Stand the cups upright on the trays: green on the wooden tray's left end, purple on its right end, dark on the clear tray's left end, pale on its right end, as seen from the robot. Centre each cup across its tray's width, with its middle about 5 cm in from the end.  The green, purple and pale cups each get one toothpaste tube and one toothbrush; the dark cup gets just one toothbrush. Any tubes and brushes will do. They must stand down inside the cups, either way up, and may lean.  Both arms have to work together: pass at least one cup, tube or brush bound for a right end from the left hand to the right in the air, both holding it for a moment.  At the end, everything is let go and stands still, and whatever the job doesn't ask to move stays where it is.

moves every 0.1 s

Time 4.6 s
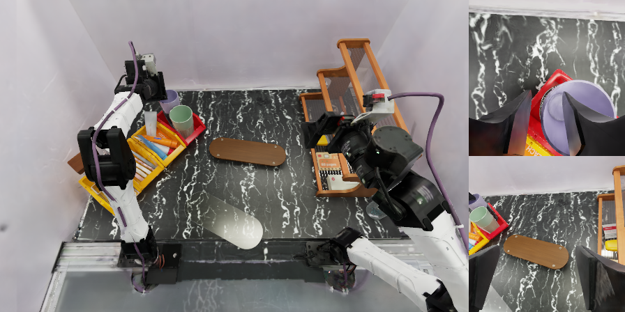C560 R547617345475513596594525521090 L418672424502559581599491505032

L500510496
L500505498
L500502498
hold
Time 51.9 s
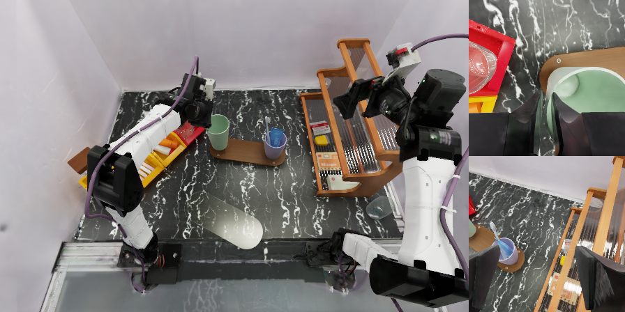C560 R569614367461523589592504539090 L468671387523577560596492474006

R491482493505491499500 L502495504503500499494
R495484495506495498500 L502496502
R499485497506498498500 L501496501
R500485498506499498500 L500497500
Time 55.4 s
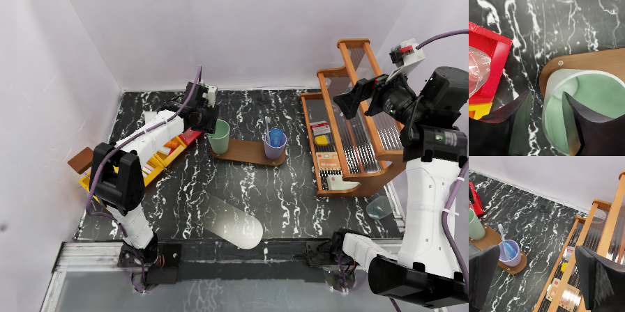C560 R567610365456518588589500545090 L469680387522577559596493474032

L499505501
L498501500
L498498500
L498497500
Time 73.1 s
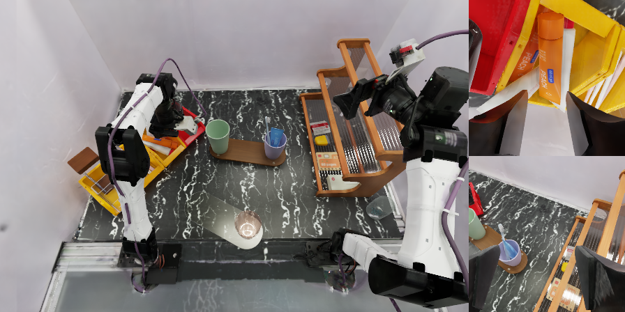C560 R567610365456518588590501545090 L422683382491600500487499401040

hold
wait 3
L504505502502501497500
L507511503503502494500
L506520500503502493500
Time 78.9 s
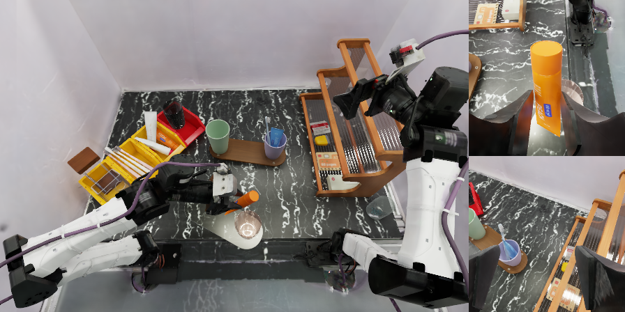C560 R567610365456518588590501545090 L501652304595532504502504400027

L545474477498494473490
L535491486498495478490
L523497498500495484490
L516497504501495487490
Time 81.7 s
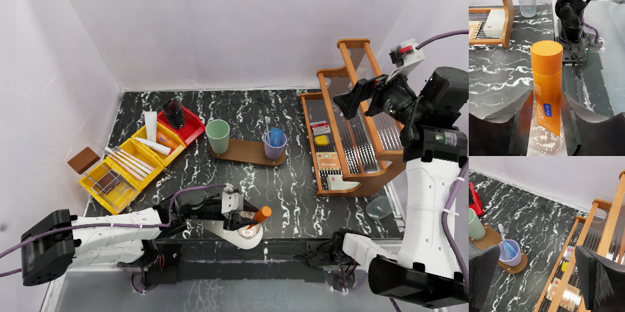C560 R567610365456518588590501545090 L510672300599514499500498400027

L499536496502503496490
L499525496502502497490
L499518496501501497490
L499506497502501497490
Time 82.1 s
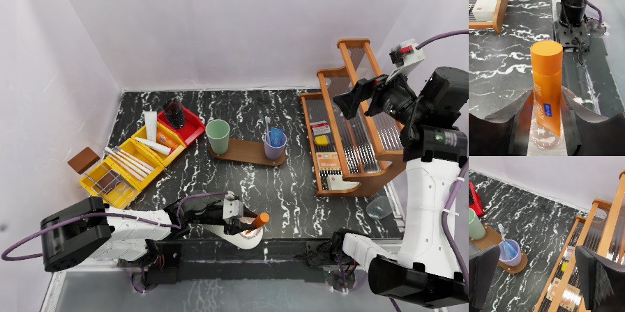C560 R567610365456518588590501545090 L510682300599514498499497400027

L498502498502501497490
L497503497
L496503497
L496505497500501501519
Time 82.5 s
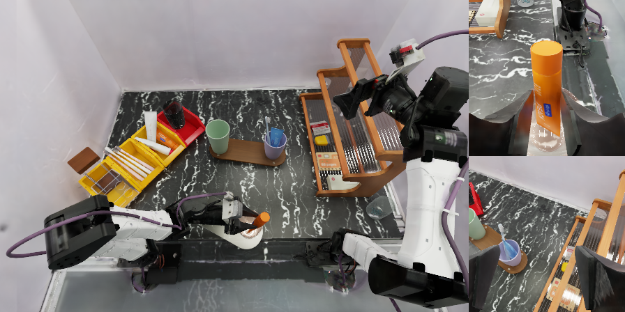C560 R567610365456518588590501545090 L511681300599512499499499400027

L496505497500501501519
L496505497500501501518
L497505497
L498505498
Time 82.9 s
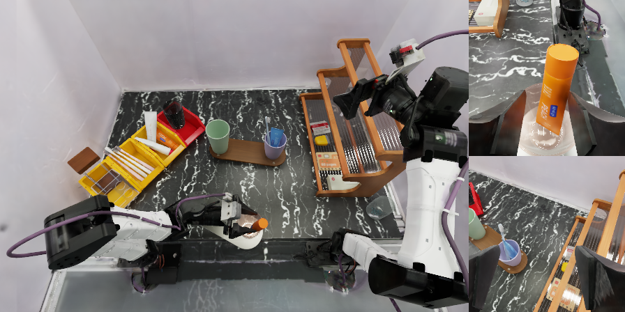C560 R567610365456518588590501545090 L510682299599512498498499400045

L499503499
L499503499
L488504497499501504500
L478506496498502507500
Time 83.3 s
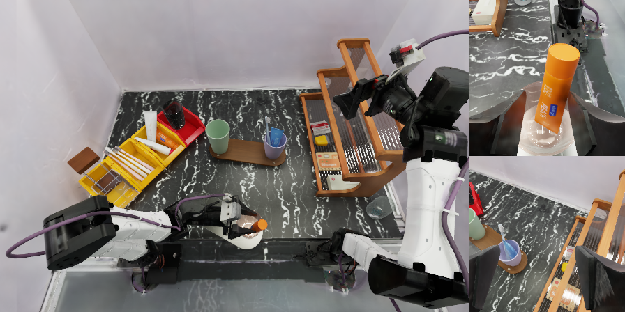C560 R567610365456518588590501545090 L509682298599512497497499400045

L462492496494501508500
L453481500491500509500
L443478512483489507500
L440482522475480506500
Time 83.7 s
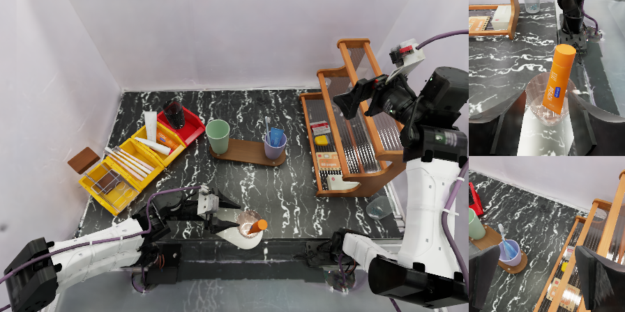C560 R567610365456518588590501545090 L495670302600508505505498400045

L439495531467471505500
L440502535462467504500
L441508536459466503500
L442510538458465502500
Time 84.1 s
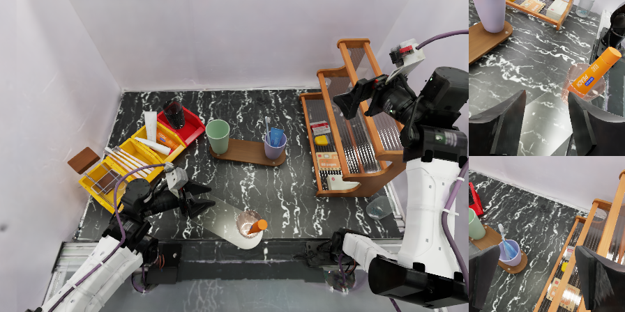C560 R567610365456518588590501545090 L474667317591513540542474413045

L441507539460463499495
L440503540462461498495
L439502540463460497493
L438501541465459496500
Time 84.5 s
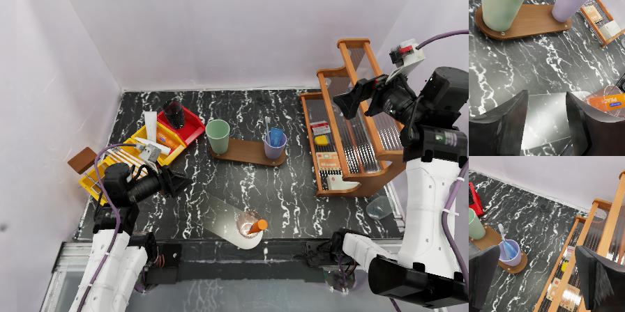C560 R567610365456518588590501545090 L454667332567529568571450451039

L436502541466458496494
L434502541466456497500
L433501541466456497495
L432500541467455498500
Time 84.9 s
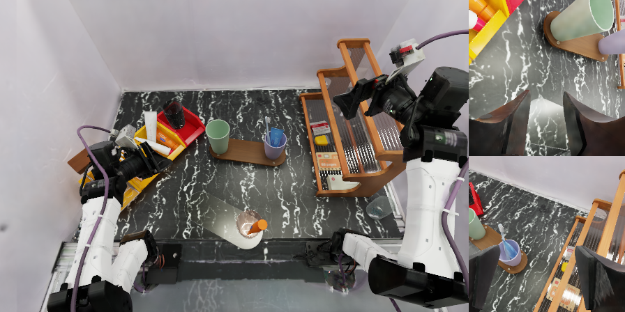C560 R567610365456518588590501545090 L435668347538552576579439502033

L431502538466454498500
L431501535467453499500
L430500534467452499500
L430501533467452499500
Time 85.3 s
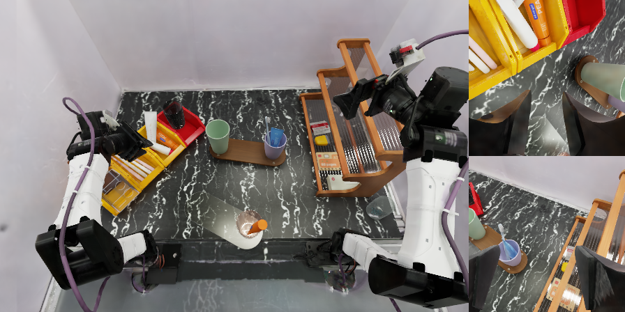C560 R567610365456518588590501545090 L415667361509574567567446550032

L433502534470455500500
L437503535473458501500
L452513528479467500500
L465522521483475500500
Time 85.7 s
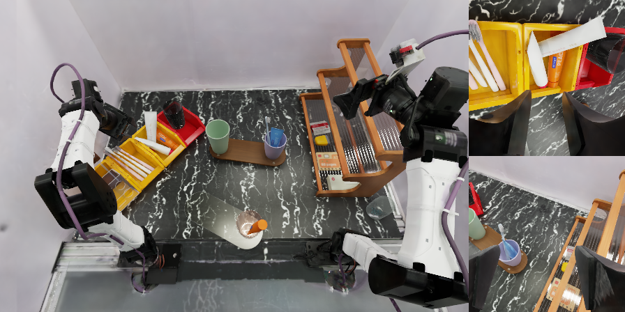C560 R567610365456518588590501545090 L399669377490586549545460580032

L480526505487483499500
L489523499490489499500
L493512496494493500500
L494505495496495501500
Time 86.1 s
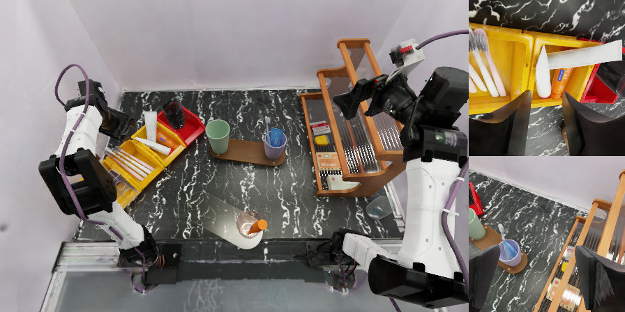C560 R567610365456518588590501545090 L397675379488590542537465586032

L494503495497495501500
L494503495496496501500
L494503495496496501500
L494503495496496501500
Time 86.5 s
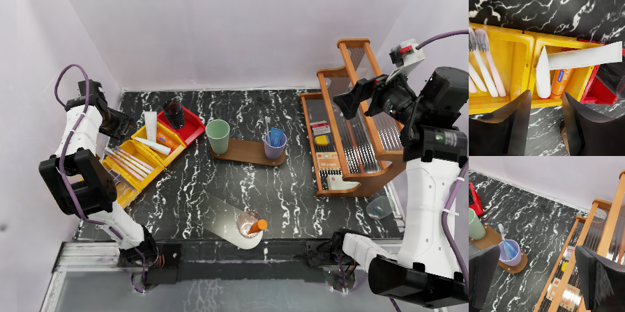C560 R567610365456518588590501545090 L396675378487590541536465587032

L495503495497497501500
L496501496497498501500
L497499498
L498499499
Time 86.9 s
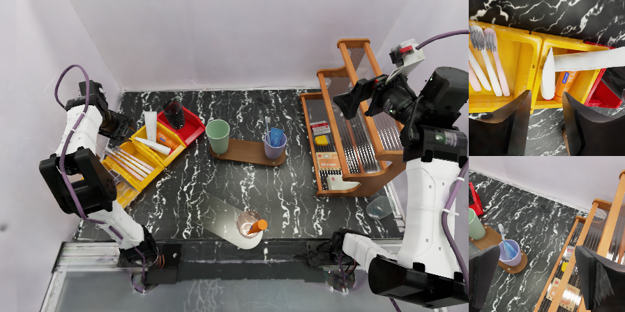C560 R567610365456518588590501545090 L396676377485591538535469588032

L499498500
hold
L500498501
L500498501
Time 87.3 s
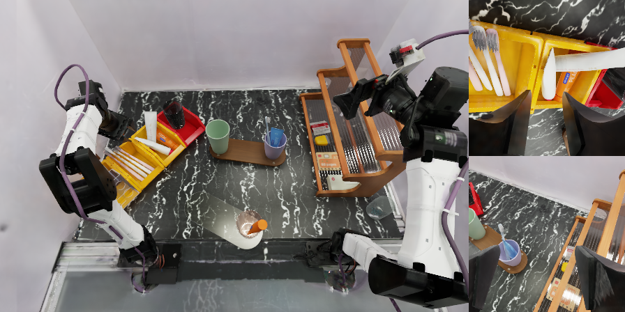C560 R567610365456518588590501545090 L395676377485591538534469589032

L500498501
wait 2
L502501507501500499500
L503504512502500498500
L504517514500500497500
L506530513498501496500
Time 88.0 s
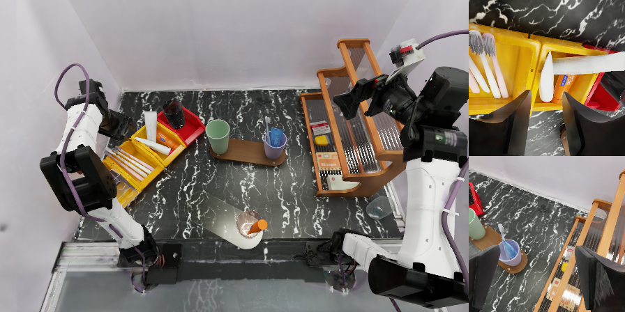C560 R567610365456518588590501545090 L395678379485592537533469589032

L507533512498501496500
L508531510499501497500
L507526506
L506522503499501499500
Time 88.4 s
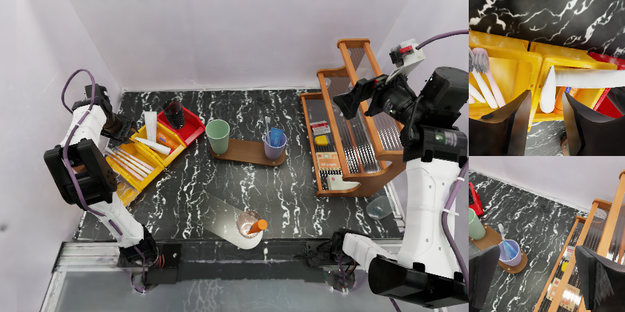C560 R567610365456518588590501545090 L394685381486593535532471590032

L505516502
L506513502
L506511500
L506511500
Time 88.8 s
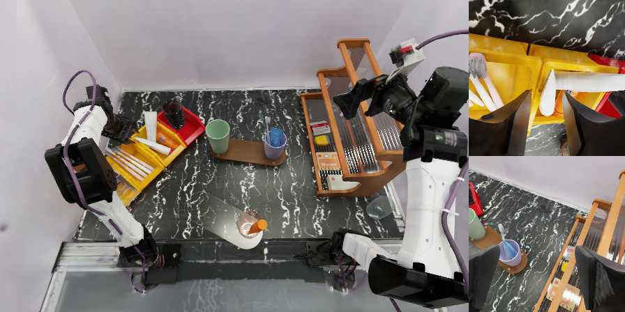C560 R567610365456518588590501545090 L394686381486592535532470590032

L506511500
L506511499
L506510499
L505506500
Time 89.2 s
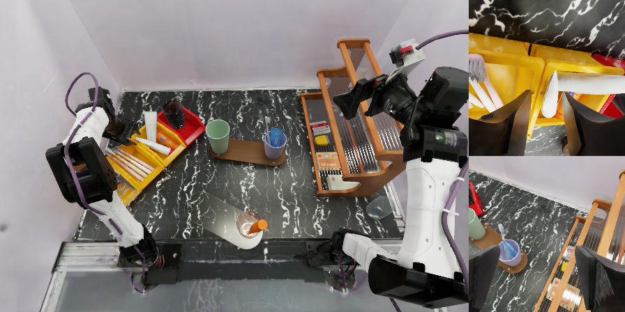C560 R567610365456518588590501545090 L395688381487593534533471590032

L503502501
hold
hold
hold
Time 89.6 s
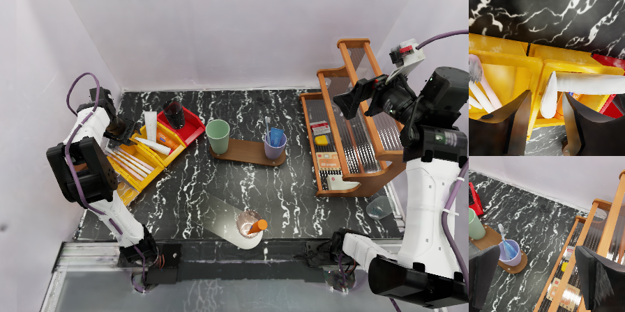C560 R567610365456518588590501545090 L395689382487593535533471590032

hold
L501500499500500499468
L501500499500500499468
L501499499500500499480
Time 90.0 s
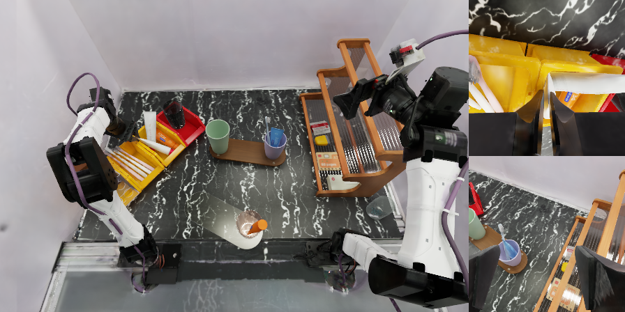C560 R567610365456518588590501545090 L395689382487593536533470590002

L501500498
L501500498
L501500498
L499489497500499503498
L498478497501499506498
L495471494499499506498
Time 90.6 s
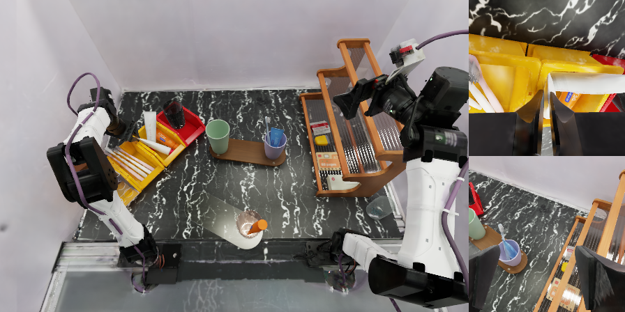C560 R567610365456518588590501545090 L395689382486593535533471590002

L492462491498500505498
L489440493501498509498
L487422497505496515498
L492408497510501520498
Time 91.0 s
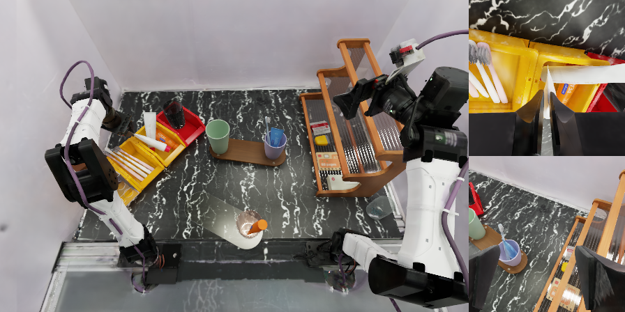C560 R567610365456518588590501545090 L393677382480592533533475591002

L498399494514506522498
L513398486518516521498
L522401482520524520498
L531406477521529520498
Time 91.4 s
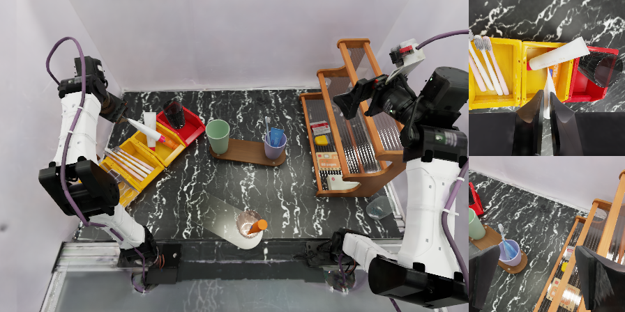C560 R567610365456518588590501545090 L399652379472582550550469580002

L536408476522533520498
L546416479524535521498
L553422481526536521498
L563434486527536522498
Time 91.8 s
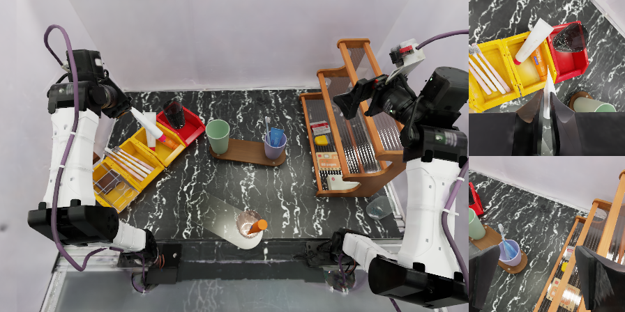C560 R567610365456518588590501545090 L414632372480567572579467552002

L567444491528534522498
L572457497528533521498
L573463501528531520498
L574466506529530518498
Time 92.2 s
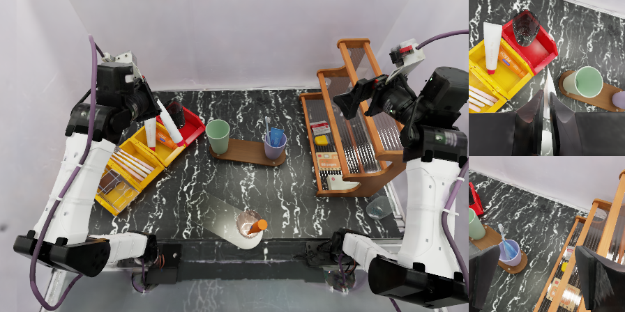C560 R567610365456518588590501545090 L441627367503553585597477511002

L576465509530530517498
L577457514531530514498
L578449518532531512498
L569445526531527509498
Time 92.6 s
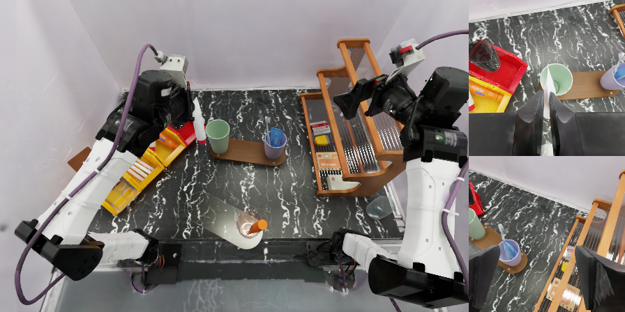C560 R567610365456518588590501545090 L466625368527541587596493474002

L563447532529525508498
L547463529524519505498
L535477522521514502498
L520484513516508499498
